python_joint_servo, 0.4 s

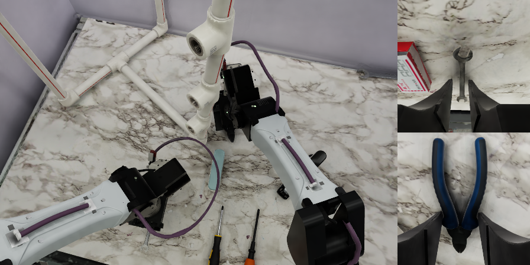R joints 31 143 123 -37 2 6, 502 -5 21, 48 24 -84, 42 -91 -2, 49. L joints -40 97 55 -47 -2 -41, 186 131 13, 4 1 -100, 2 -100 -1, 22. Camera 150 5 746, 37 8 -92, 22 -97 1
right.servo_j([0.542, 2.502, 2.153, -0.652, 0.043, 0.101])
right.gripper.move(0.049)
left.servo_j([-0.690, 1.690, 0.958, -0.812, -0.028, -0.718])
left.gripper.move(0.022)

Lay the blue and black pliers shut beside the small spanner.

right.servo_j([0.516, 2.361, 2.153, -0.823, -0.018, -0.050])
right.gripper.move(0.006)
left.servo_j([-0.572, 1.493, 1.014, -1.011, -0.055, -0.597])
left.gripper.move(0.050)
